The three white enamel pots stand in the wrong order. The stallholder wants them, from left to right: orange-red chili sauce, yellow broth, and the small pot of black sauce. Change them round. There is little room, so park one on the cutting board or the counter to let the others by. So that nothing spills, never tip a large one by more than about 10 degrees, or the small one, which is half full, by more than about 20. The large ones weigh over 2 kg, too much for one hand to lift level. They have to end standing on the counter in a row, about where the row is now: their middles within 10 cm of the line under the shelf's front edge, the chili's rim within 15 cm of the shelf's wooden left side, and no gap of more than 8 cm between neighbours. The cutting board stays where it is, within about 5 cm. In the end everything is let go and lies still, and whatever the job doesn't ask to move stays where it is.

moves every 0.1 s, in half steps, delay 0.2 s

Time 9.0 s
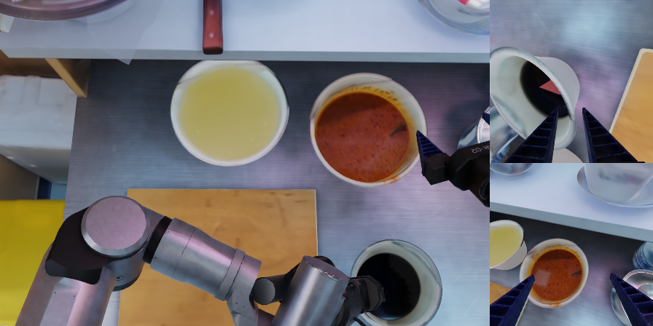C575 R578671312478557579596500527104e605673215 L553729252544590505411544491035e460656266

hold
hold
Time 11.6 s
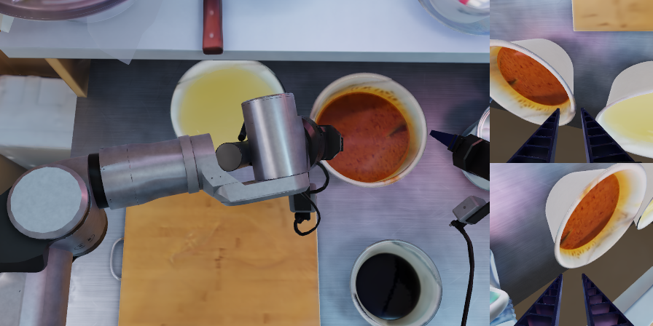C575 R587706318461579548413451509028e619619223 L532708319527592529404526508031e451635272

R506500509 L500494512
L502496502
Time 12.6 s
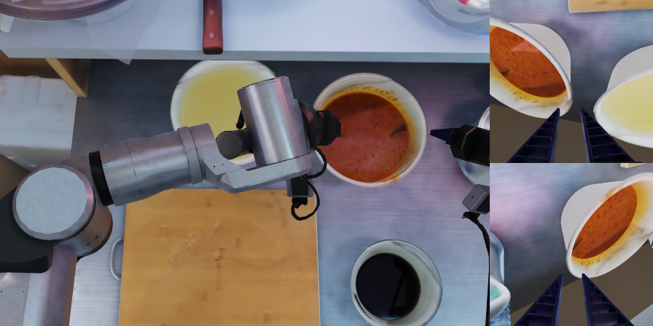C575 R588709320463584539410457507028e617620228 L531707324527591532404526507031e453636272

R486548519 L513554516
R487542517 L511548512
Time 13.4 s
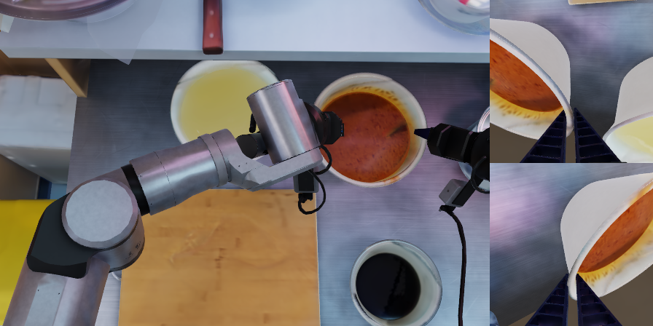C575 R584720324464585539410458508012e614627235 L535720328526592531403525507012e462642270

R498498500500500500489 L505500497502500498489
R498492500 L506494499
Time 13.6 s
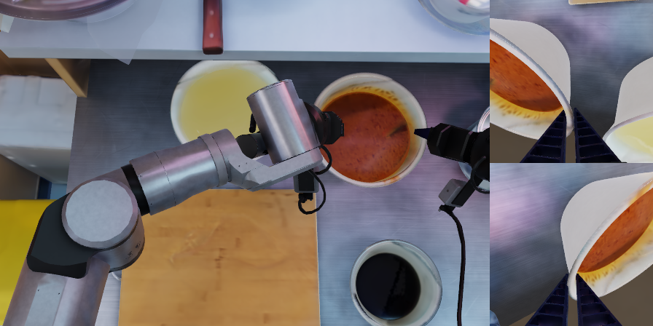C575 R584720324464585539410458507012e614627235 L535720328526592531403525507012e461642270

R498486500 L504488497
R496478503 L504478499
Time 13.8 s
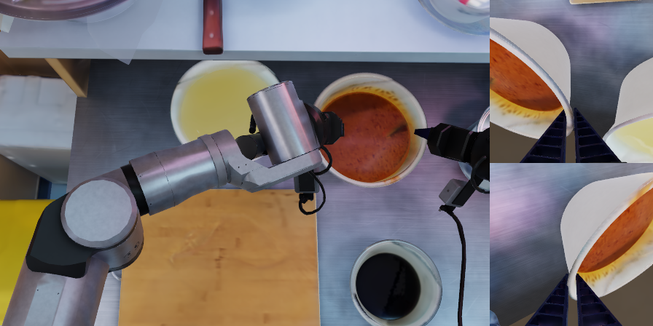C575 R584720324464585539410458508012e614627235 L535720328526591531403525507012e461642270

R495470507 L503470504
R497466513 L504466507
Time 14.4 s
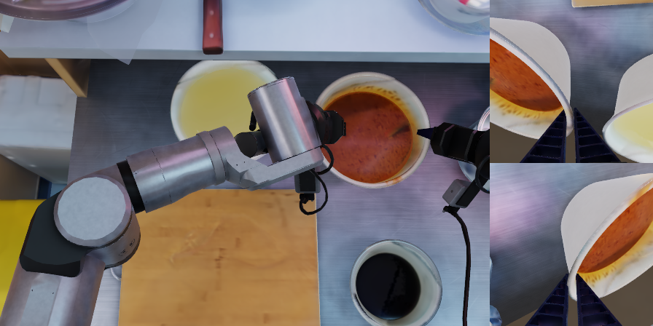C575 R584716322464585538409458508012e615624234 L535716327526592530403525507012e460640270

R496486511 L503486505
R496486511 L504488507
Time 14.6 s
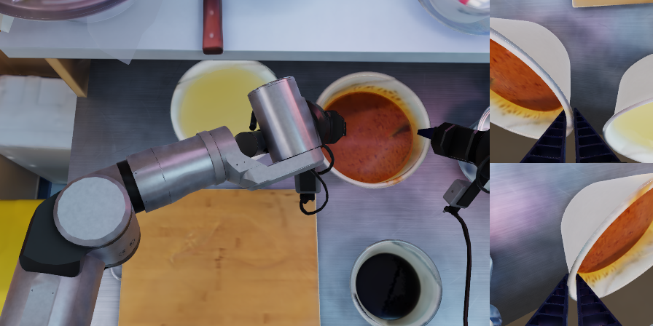C575 R584716322464585538409458508012e615624234 L535716327526592530403525507012e460640270

R498488511 L505490505
R498490509 L505492503
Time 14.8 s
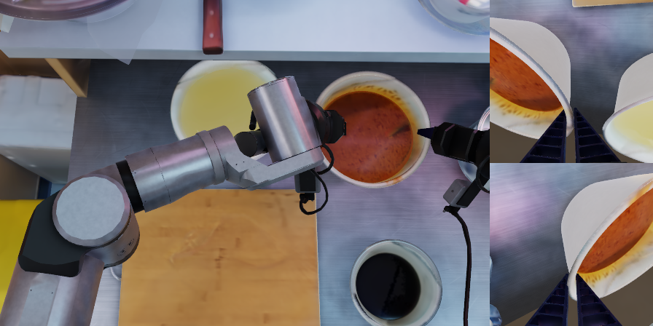C575 R584716323464585538409458508012e615624234 L535715327526592531403525507012e460640270

R497492507 L504496501
R497494505
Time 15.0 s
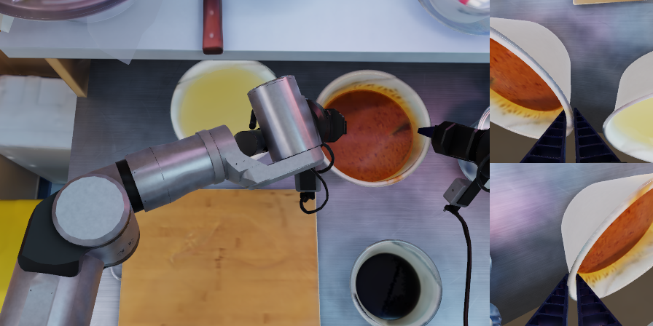C575 R584715323464585539409458508012e615624234 L535715328526591531403525507012e460640270

R497494505
R497496505
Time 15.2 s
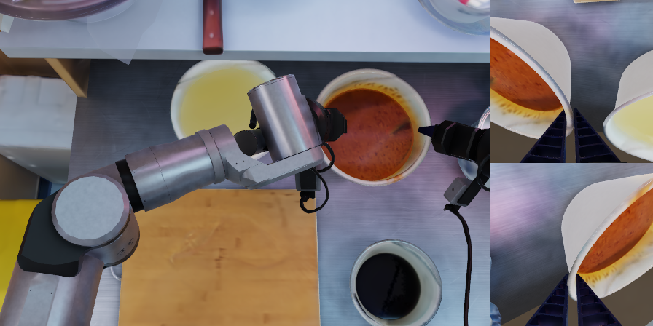C575 R584715324464585539409458508012e615623233 L535714328526591532403525507012e459639271

R496496503
R496496503
R496496503
R496496503
R496498503
R496498503
R496498503
R496498503
R496498503
R496498503
R491492486500498502490 L494494481
R483486469 L488488462498498500490
R474488452500496500490 L479490445
R468492443500494500490 L473492436500500502490
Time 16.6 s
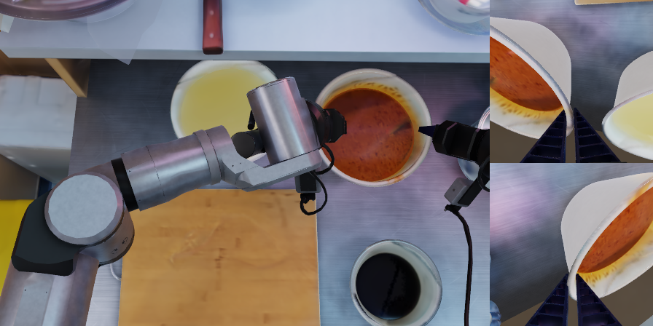C575 R583713321464584540410458507012e616622231 L534713325526591532404526505012e456638271

R460494435498492500490 L467494427500498502490
R457498427498492500490 L464498422498498502490
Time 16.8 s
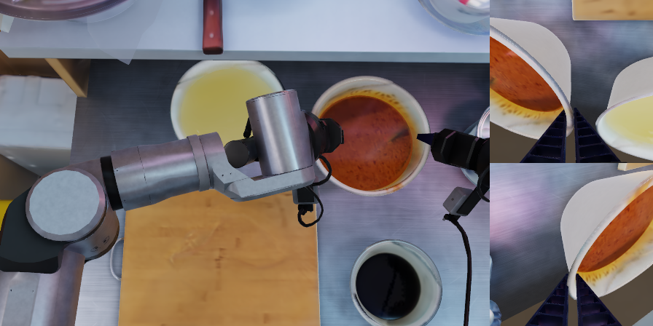C575 R581711316463584540410458506012e617619228 L531711319526591532403526504012e451637272

R449500431498492500490 L456500423500498502490
R446502434498492500490 L450502426500498502490
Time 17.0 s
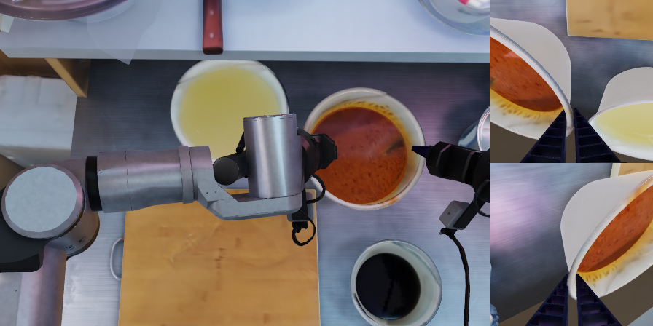C575 R577710310463584539409458504012e618616224 L527710311525591532403526502012e446635273

R440502437498492500490 L445504430500498500490
R437504439500492500490 L443504432500496500490
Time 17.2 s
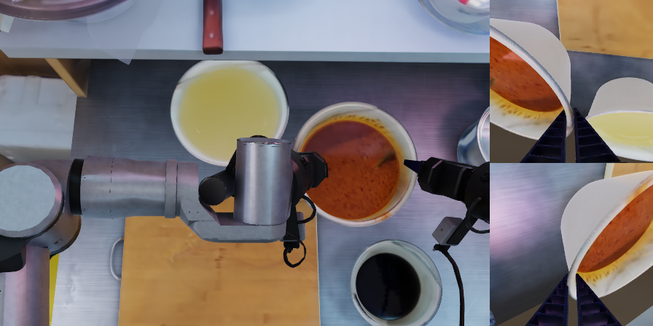C575 R572710303462584538409458502012e619614221 L522710304524591533403525500012e440635273

R432504445500492502490 L437504439
R428504447498492502490 L433504444500498502490
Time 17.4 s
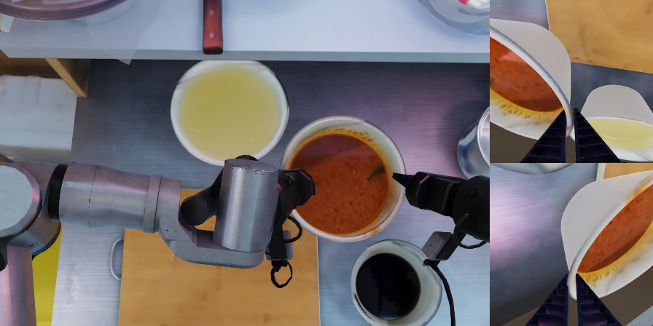C575 R566710298462585537409459500012e619613219 L516710297524591533403526498012e435634272

R423502452500494500490 L429504451e445480489
R419502453 L425504454500498502490e442476485
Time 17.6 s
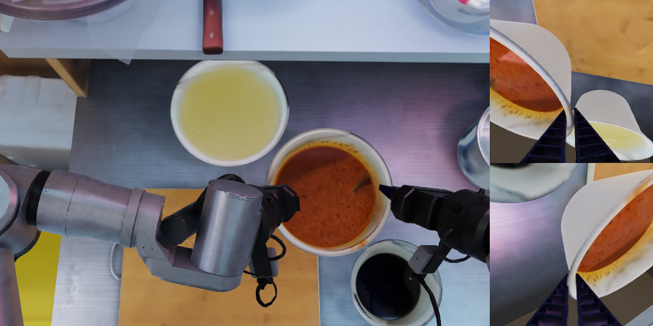C575 R559710293461585536409458499011e619613219 L509710291523591534403526497012e429633271

R414500456498494502490 L421502463
R414502458498494502490 L420504467
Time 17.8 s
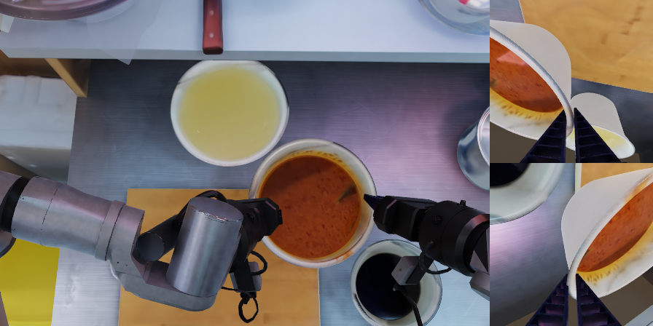C575 R552710289461585536409459499011e618614221 L502710286523591534403526496012e423631270

R411502463 L417504472
R409502463500498502490 L416504476500502500490
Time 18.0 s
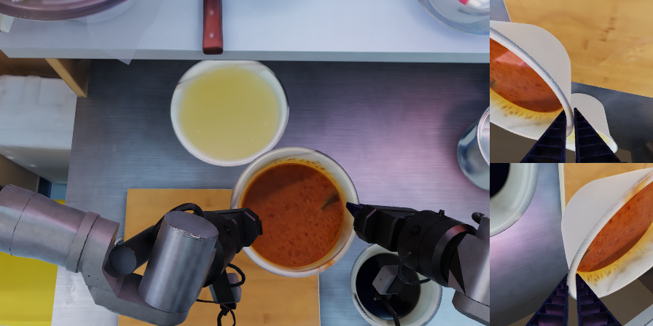C575 R544710286461585536409459499011e618616225 L494710283523591534403526496012e415629267

R410500467500500502490e479562557 L415504485500506500490
R410502471498502502490e470570563 L416504489
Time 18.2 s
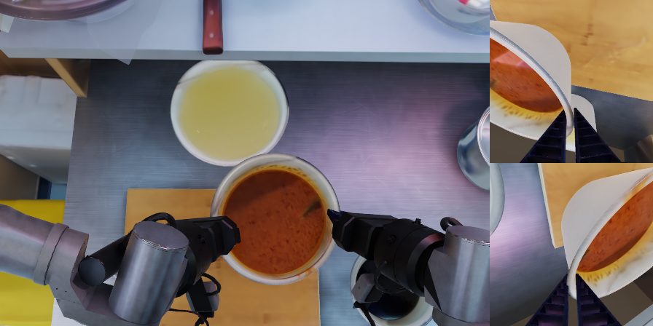C575 R535710283461585536409459499011e616620230 L485710281523591534403526497012e406628262

R408500480500502502490 L414504497500506502490
R407500484500502502490 L415504503500508502490
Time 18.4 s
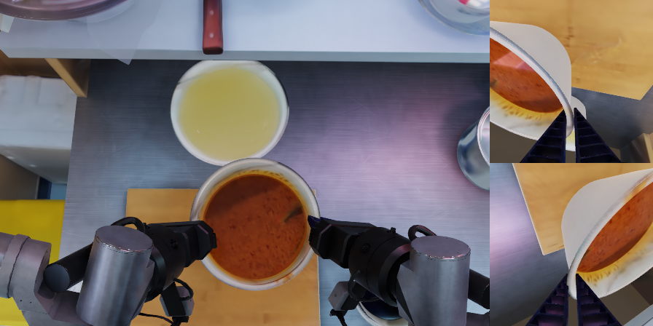C575 R526711281462585536409459501011e613626237 L477710279524591533403526499012e397625255

R406498491502504502490 L414504509500506500490
R408496498502506502490 L415504515500506500490
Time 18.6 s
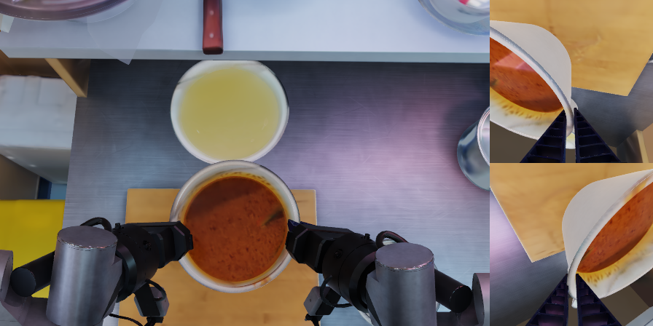C575 R518711279463585537409459504011e606633245 L468710280525591533403525503012e390621246

R410496508502506502490 L417504525498506500490
R411496514502506502490 L419504531498506500490
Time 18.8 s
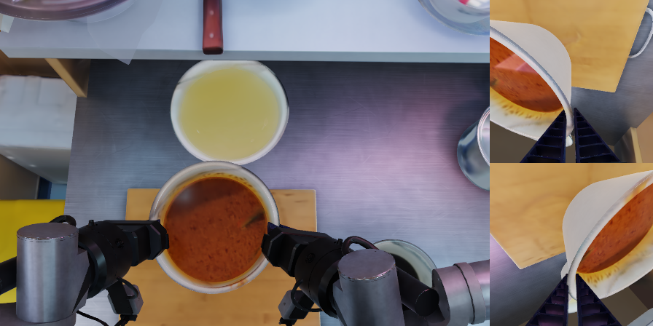C575 R509711279465585538409459507011e598639253 L459710281526591532403525506012e385617238

R413494524503506504490 L421502541500506500490
R416494529503506504490 L423502544500506500490
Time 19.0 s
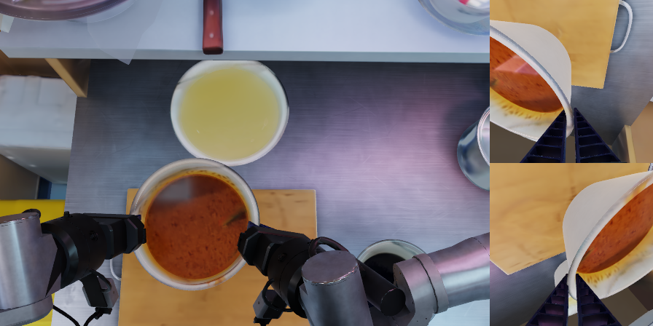C575 R501711280466586539409460510011e588642259 L451710284527592530404525509012e382614231

R420494537503506504490 L426502550500504500490
R421494541502506502490e418484529 L429502551500504500490
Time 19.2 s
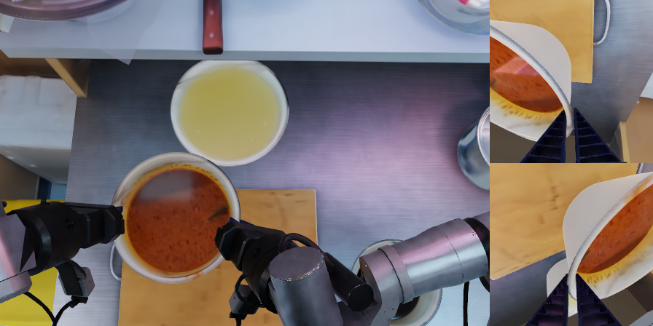C575 R493711283467585540410459513012e579645263 L443710289528592529404525513012e381613228

R424494546502506502490e420472527 L432502557500504500490
R428494549504504501490 L434504558500504498490
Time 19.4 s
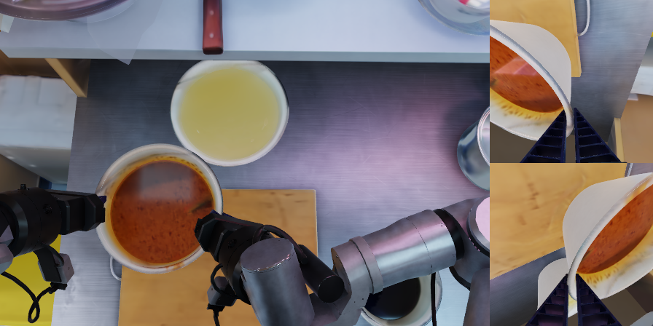C575 R485711286468586540410459516012e571644266 L436710294528592529404525516012e381613227

R435496552505506503490 L441504561500504498490
R438496556503506504490 L444504565498504500490e504532528
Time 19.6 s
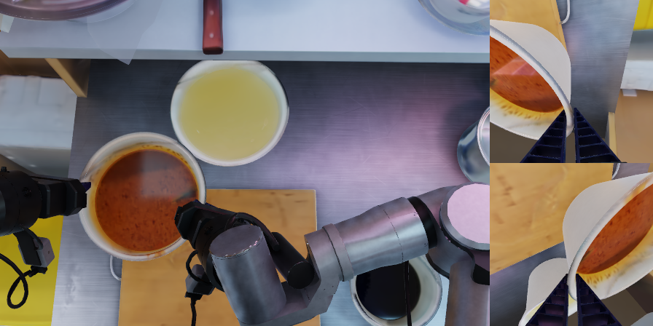C575 R478711291469586542410459518012e563642268 L429710300530591528405525519012e381613228

R445496560502506502490e442476506 L450504567498504500490e507536535
R449496561504506501490e444472505 L454504565
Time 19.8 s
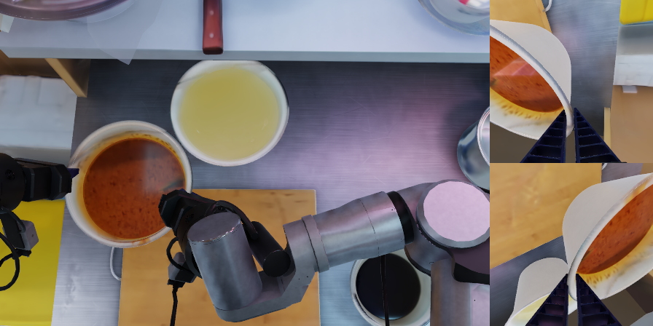C575 R473711297470585543411459520012e557641269 L424710307530591527405525521012e382616231

R457496562504504501490 L461504561498500498490
R463500559 L469506559498502498490
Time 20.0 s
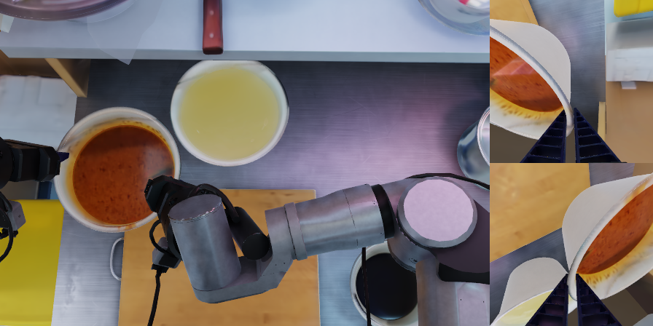C575 R468711303471585544412459522012e552639269 L419710314530591528406524523012e383619235

R469504559502504502490 L475508558
R473504559 L477510556498500498490
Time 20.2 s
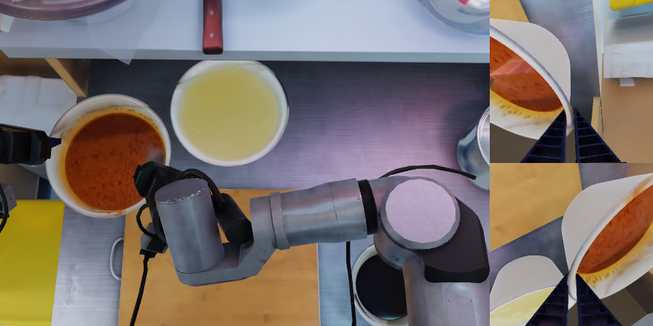C575 R464711308471585544412459523012e547639269 L416711321531591527406524525012e385622239

R478508553502502500490 L483514548
R484512550504502499490 L487514546498500498490
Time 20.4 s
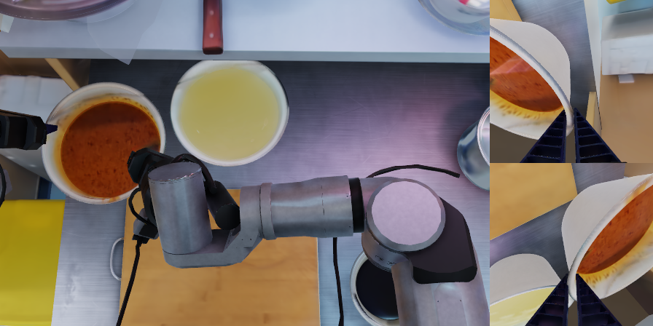C575 R462712314472585544412458524012e544639268 L414712327531591526406524526012e388626244

R487516537 L490518533
R491522528502502502490 L495522524497500496490
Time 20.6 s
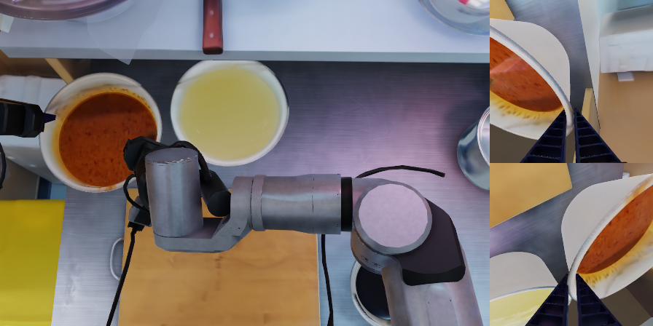C575 R460714318473585544412459525012e541640268 L412713332531592526406524526012e391629249

R495526515 L498524509
R498526509 L500524500
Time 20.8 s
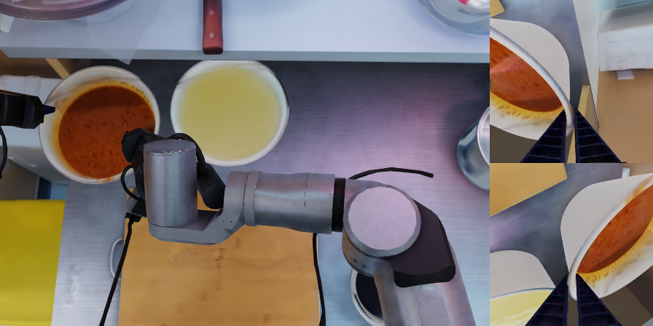C575 R459715321472585545413458526012e539641267 L411715336531591526407524527012e394632252

R499522504e491502498 L501522496
R500520502e493500497 L503518493
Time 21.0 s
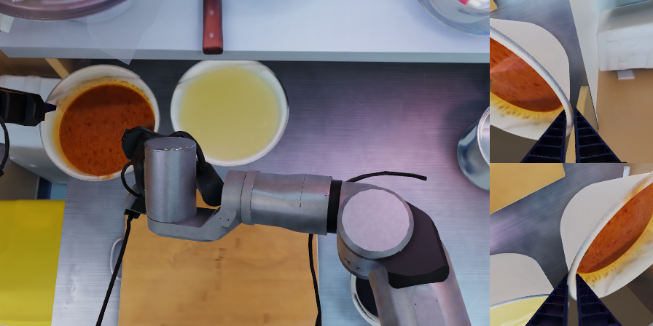C575 R459717322472585545413458526012e538642267 L411717336531591526407524527012e396634254

R500512502504498497514 L503510493497498496514
R501506504504498497514 L503504495497500496514
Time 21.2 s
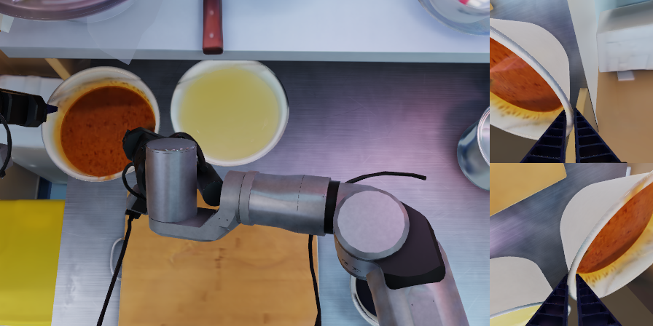C575 R458719322472585545413458527012e537642266 L411719336531592526407524527012e397635254

R500504502502498498511 L502504491498500498510
R509508502 L492514481
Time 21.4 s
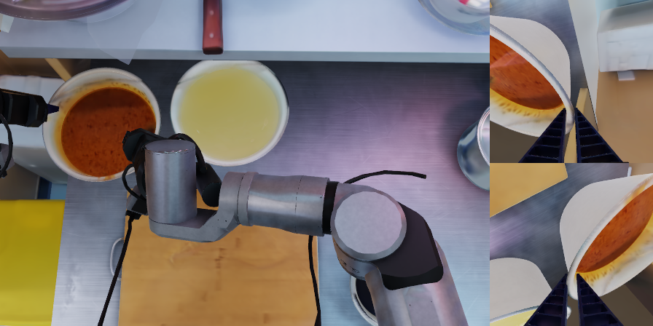C575 R457719322471584545413457525024e537642266 L412718338533590527407525527024e397636254

R509508502 L490516480494500501500
R509510504 L490518480492500502500
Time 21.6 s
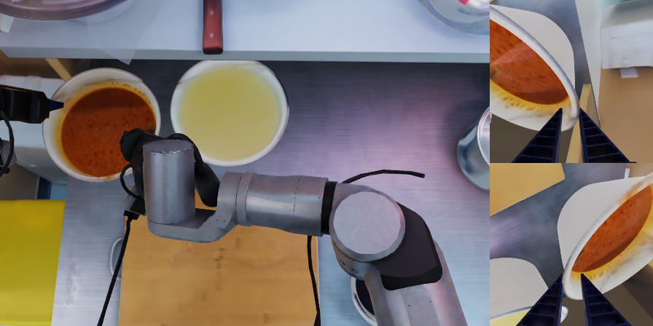C575 R457719322471585545413457525025e537642266 L413717338533590528407525527024e397635254

R509508502 L496512489
R508508500 L499506494
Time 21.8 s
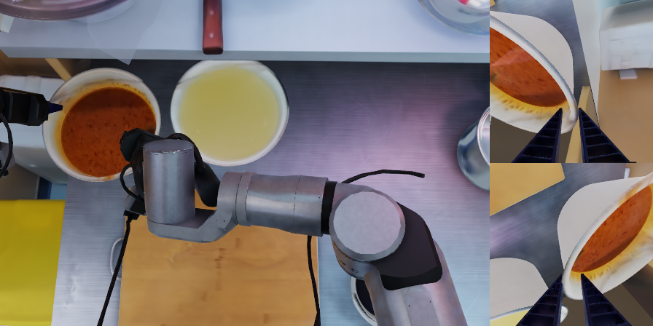C575 R457719322472584545413457525025e537642266 L412719336532591526407525527024e397636254

R506508499 L499504496
R504506499 L499502496
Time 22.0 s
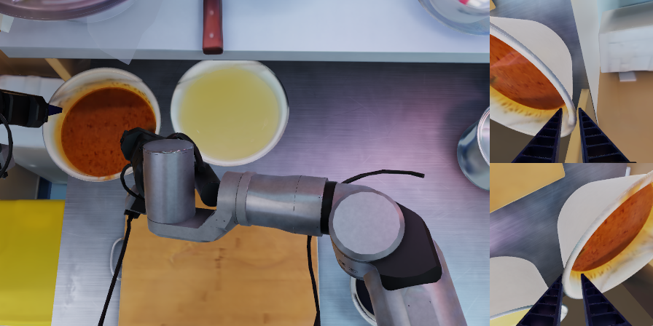C575 R458719322472584546413458525025e537642266 L412719336532591526407525526024e397636254

R504502499
hold
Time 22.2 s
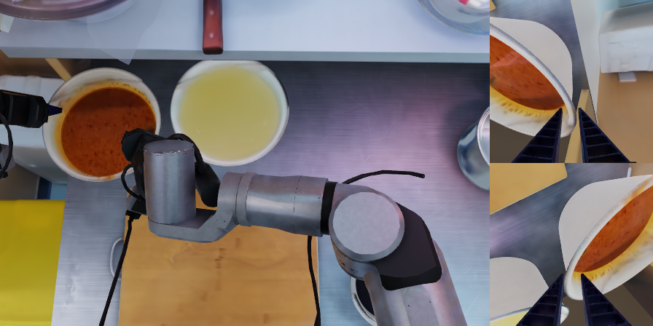C575 R458719322472584546413458525025e537642266 L412719336532591525407525526024e397636254

hold
hold
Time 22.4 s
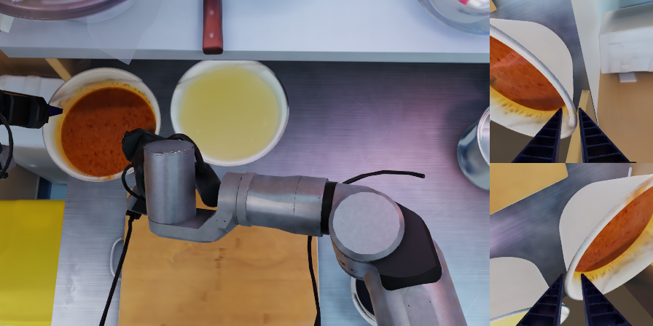C575 R458719322472585546413458525025e537642266 L412719336532591525407526526024e397636254

R507486493 L493488497
R511470483 L488474492
R515454474 L484458491502500500505
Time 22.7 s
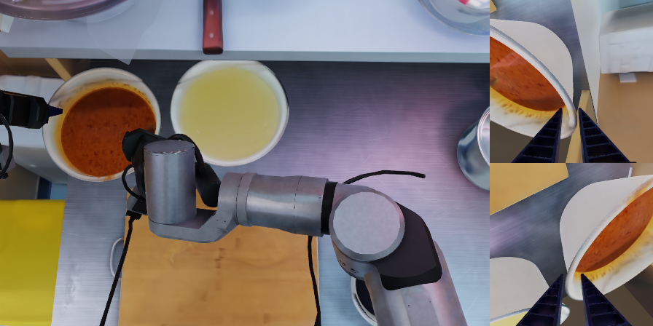C575 R459719322473585545413459525025e538642267 L411719335532591525407526526024e396635254

R520446467 L483450489502500500505
R542452457495496503500 L485450478500500500506
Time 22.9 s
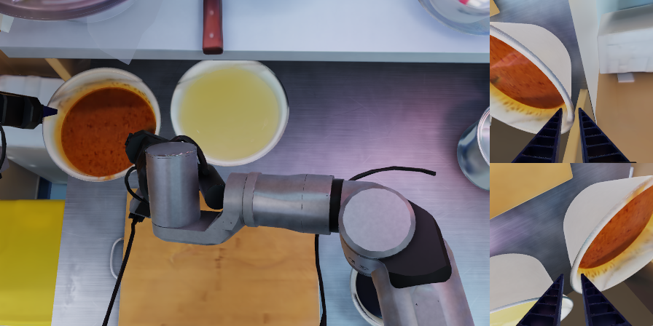C575 R461715319473585545413459526025e541639268 L409715334532591525407525526026e394633252

R561460447491492506500 L487454468
R588474441489492506506 L491464455
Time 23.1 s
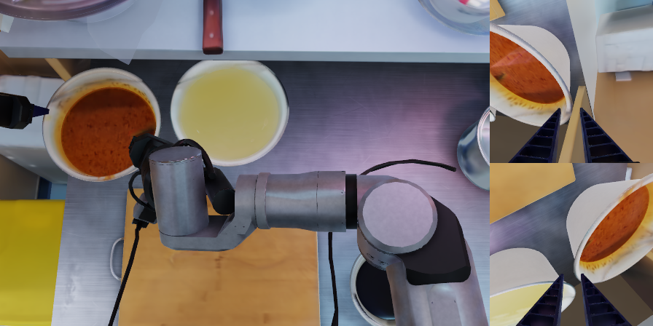C575 R466710315472586544413459526025e548636269 L407710332532591525407525525030e391629249

R600484431485490505506 L495472446
R608488429483488506507 L500482449
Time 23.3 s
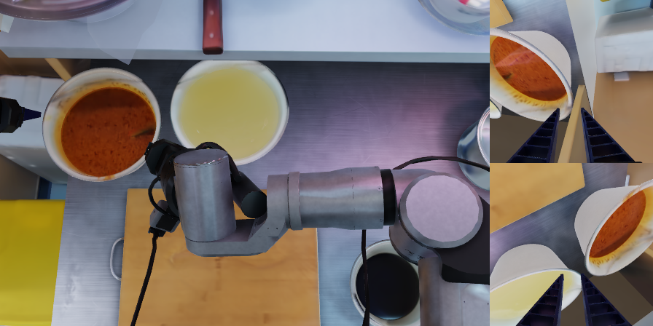C575 R475707310469587540413458525027e560634269 L405706327531592525407525525032e388625244

R608488429485488507500 L503488454
R612494430487492507505 L505494474
